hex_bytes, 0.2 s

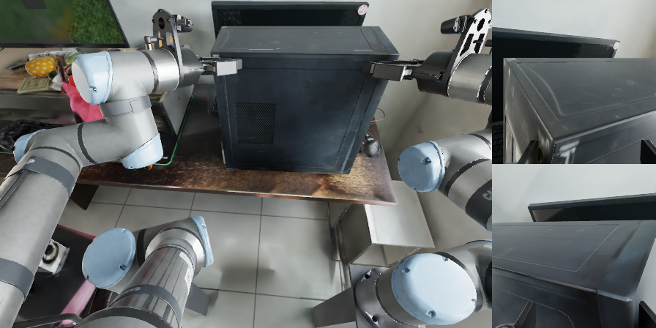R 287 343 511, -47 37 80, 88 24 41, 88. L -60 342 543, 62 37 69, 78 -25 -57, 88. Camera 748, -3 82 58, 100 4 0

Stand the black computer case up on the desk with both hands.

7A97CA7B38008008000007AE8347B3800800800000
